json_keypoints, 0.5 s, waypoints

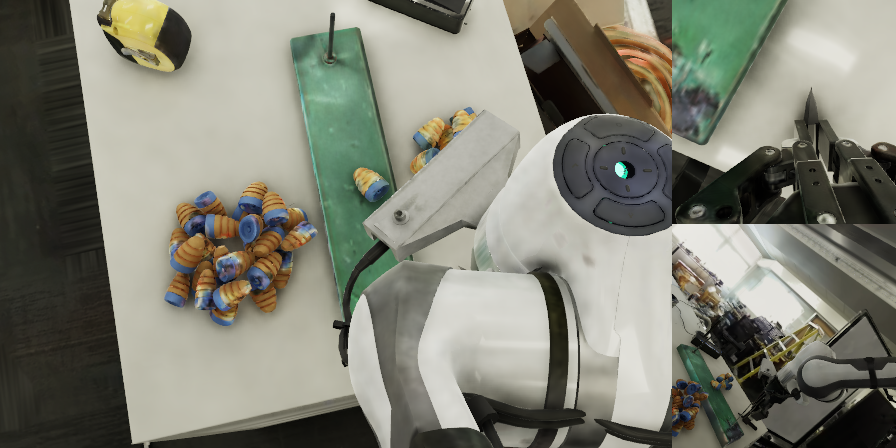R 568 -5 15, 0 0 -100, 63 -78 0, 13. Camera 462 148 700, 26 -2 -97, -8 -100 0
{"arm": {"points": [568.3, -4.8, 135.2, 557.8, 7.9, 15.2, 578.5, -17.7, 15.2]}}

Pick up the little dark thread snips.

{"arm": {"points": [595.4, 9.5, 190.3, 585.1, 14.8, 70.4, 604.5, 3.6, 70.3]}}
